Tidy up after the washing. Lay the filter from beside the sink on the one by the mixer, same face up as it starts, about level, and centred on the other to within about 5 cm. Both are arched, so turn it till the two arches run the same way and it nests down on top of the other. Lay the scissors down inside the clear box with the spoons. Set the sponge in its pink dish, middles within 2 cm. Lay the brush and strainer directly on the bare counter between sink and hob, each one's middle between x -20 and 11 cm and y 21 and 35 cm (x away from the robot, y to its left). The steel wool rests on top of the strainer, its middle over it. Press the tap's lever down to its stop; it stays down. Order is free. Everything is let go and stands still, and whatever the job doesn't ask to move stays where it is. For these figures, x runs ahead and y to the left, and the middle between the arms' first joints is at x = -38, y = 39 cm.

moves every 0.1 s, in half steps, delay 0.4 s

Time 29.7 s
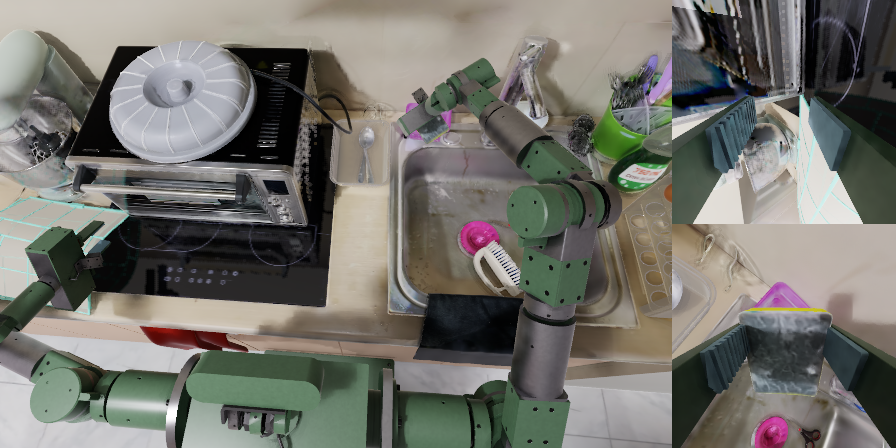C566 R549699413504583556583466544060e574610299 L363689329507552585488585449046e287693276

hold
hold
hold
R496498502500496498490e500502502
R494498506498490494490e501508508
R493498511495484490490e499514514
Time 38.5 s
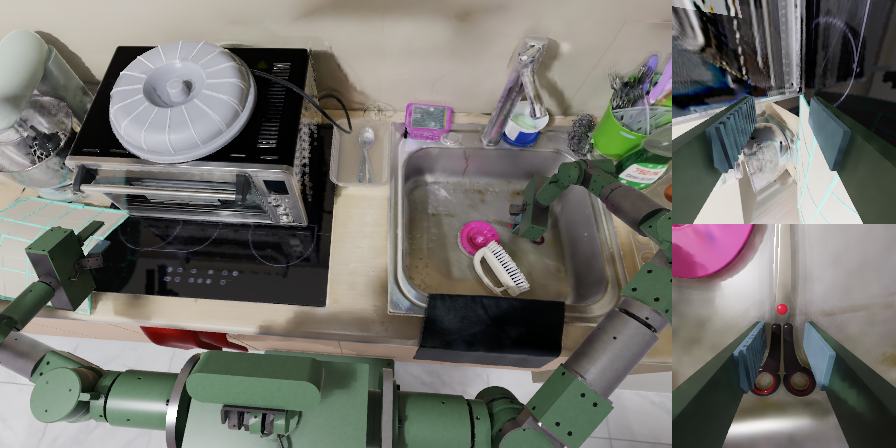C566 R621761359500600501529499596031e632640292 L363689329507552585488585449046e287693276

R500488500
R500476500
R500472500
R500472500
R500480500
R500490502
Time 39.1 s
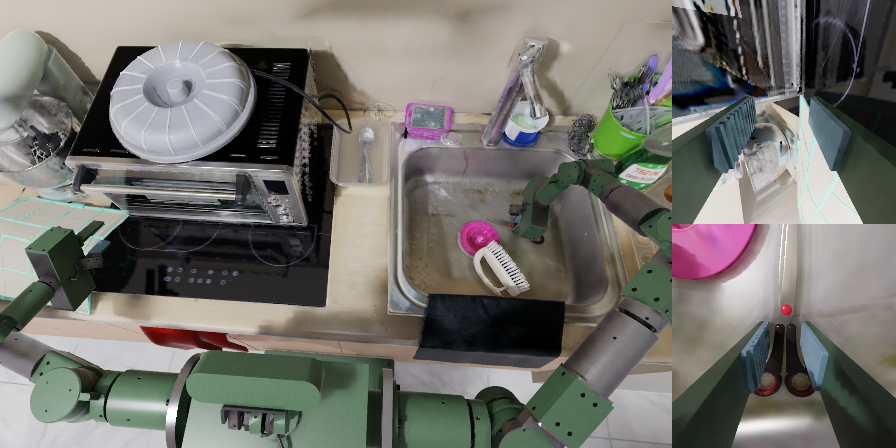C566 R621760359500600501529499596028e632639292 L363689329507552585488585449046e287693276

hold
hold
hold
R486490505500504504490e498498500
R452462523503514508490e488486503
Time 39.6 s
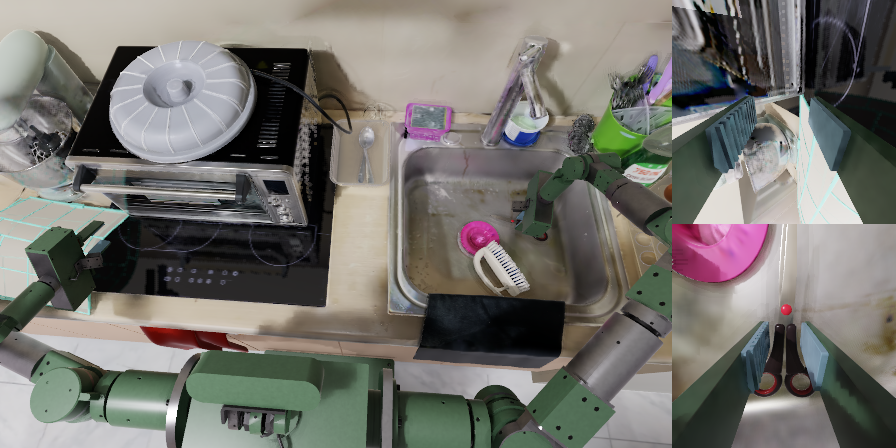C566 R621756359500600501529499596028e631636291 L363689329507552585488585449046e287693276

R409426542507524512490e474472504
R369394551507530518490e462458505
R345372547506534522490e454450503
R338366533504534522490e452448499
R345368517500530522490e452450495
R362384502497526520490e456456495
R389408494497520514490e463464493
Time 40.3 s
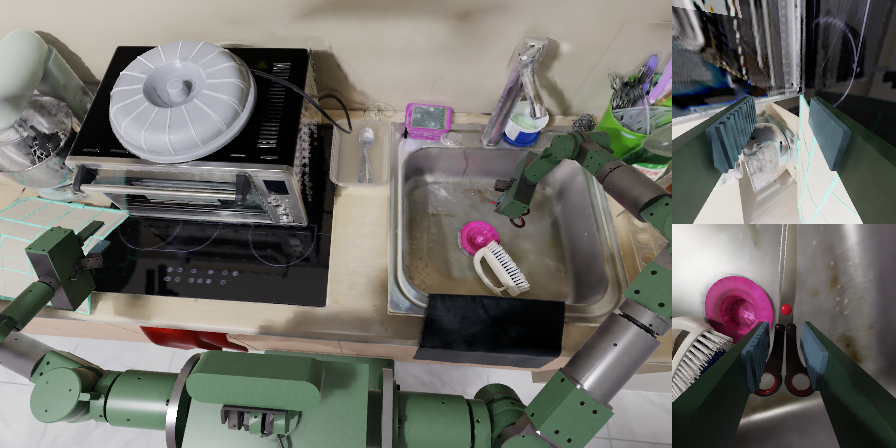C566 R599738367490599505548501588028e626630291 L363689329507552585488585449046e287693276

R437444494499510508490e478480496
R476478498e492492499
R496496500
hold
hold
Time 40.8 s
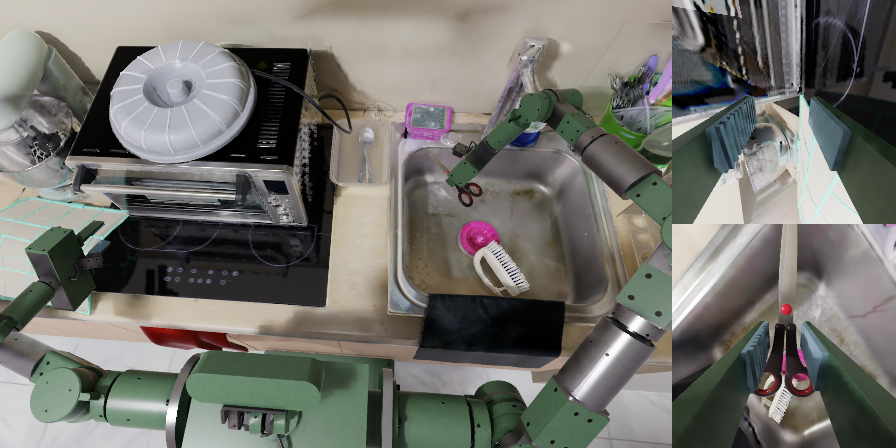C566 R563709370474596508567512573028e615619290 L363689329507552585488585449046e287693276

hold
R489498509500504500490e488498507
R458492533502514500490e463496523
R418488558504524502490e435494541
R377484575504530506490e409496552
R353486576505532510490e396500555
R339488571505532512490e389504552
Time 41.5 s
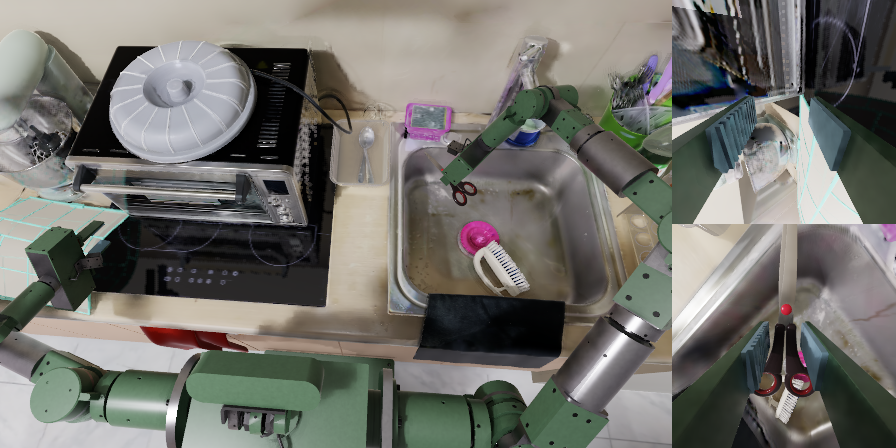C566 R560707371474596509570512570028e611618291 L363689329507552585488585449046e287693276

R345492555503528514490e397508543
R370498533503520512490e416508530
R417500520501514508490e447508518
R466500506e478504508
R492500501
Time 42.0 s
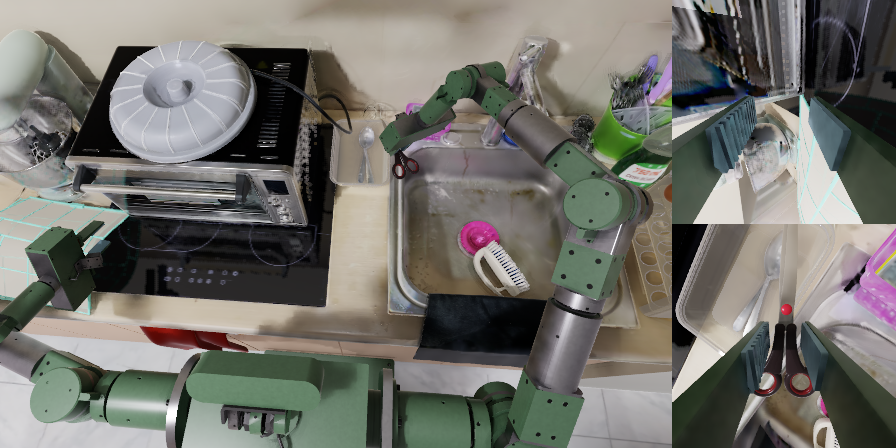C566 R525703389471593521587516547028e588617303 L363689329507552585488585449046e287693276

hold
hold
hold
hold
R500512502
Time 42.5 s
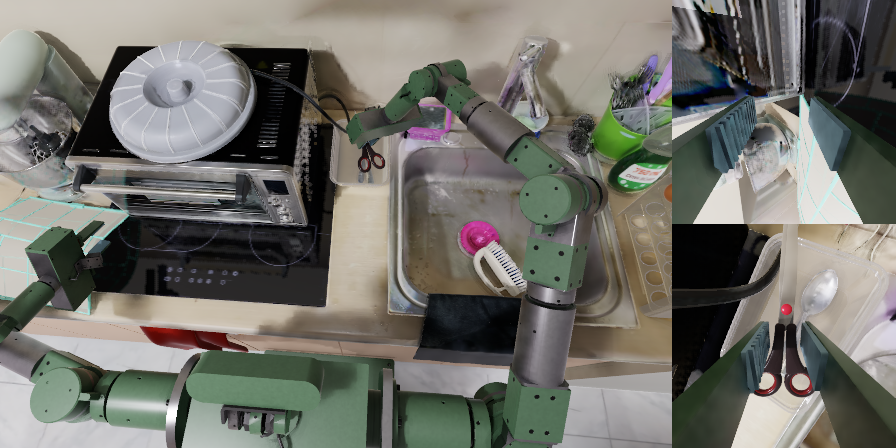C566 R510702393468592524589521540028e577619308 L363689329507552585488585449046e287693276

R498524504
R496528504
R496528504e521530521
R496528506e526536522
R498528506
R498528504
R498518504
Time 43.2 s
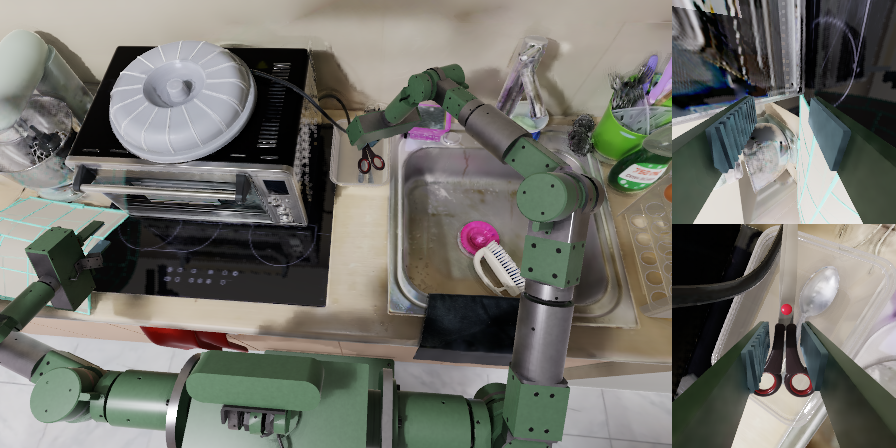C566 R510706394468592525589521540028e578621309 L363689329507552585488585449046e287693276

R498506502500500500518e509512507
R500502500500500500518e510510505
R500500500500500500512
hold
hold
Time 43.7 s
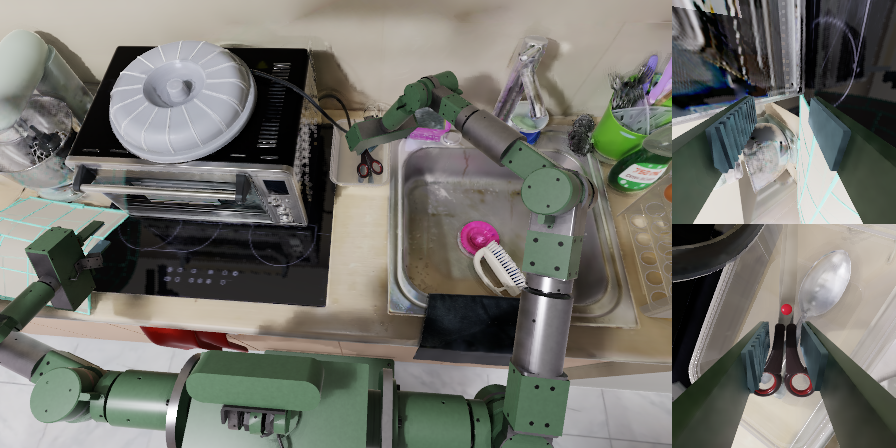C566 R509712395468592524589520540031e580626313 L363689329507552585488585449046e287693276

hold
R504490496
R508478493
R510474493
R508482495
